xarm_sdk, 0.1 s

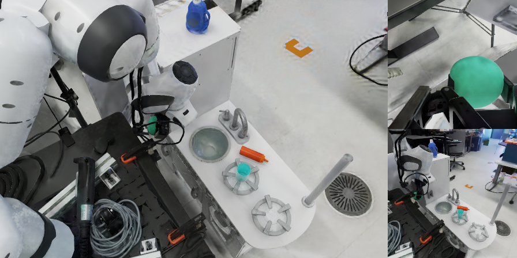R 413 252 182, -20 28 -94, 45 88 16, 57. Camera 225 -308 1113, 27 45 -86, 86 -51 0
arm.set_servo_cartesian([412.8, 252.1, 182.3, 170.2, -17.3, 155.5])
arm.set_gripper_position(555)

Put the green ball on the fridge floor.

arm.set_servo_cartesian([399.5, 280.9, 172.7, 171.0, -18.0, 144.4])
arm.set_gripper_position(164)
